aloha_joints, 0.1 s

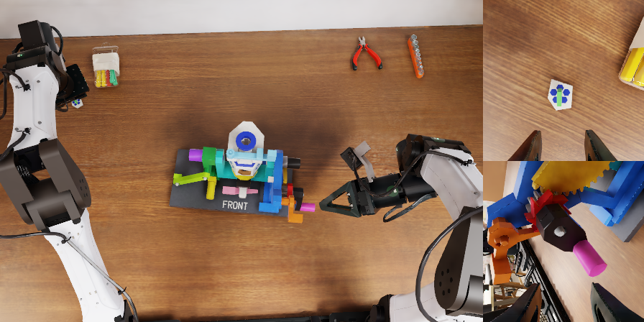R joints -11 97 56 -74 -58 -46, 235 -151 136, -5 87 -48, 31 -45 -84, 35. L joints 15 141 128 -56 -4 -9, 542 411 71, 31 15 -94, 43 -91 0, 30. Camera 33 35 906, 36 -2 -93, -4 -100 1
[0.255, 2.458, 2.237, -0.971, -0.065, -0.158, 0.32, -0.193, 1.687, 0.978, -1.292, -1.004, -0.800, 0.37]

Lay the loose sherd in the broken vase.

[0.259, 2.487, 2.251, -0.953, -0.071, -0.144, 0.32, -0.193, 1.687, 0.978, -1.292, -1.004, -0.800, 0.38]
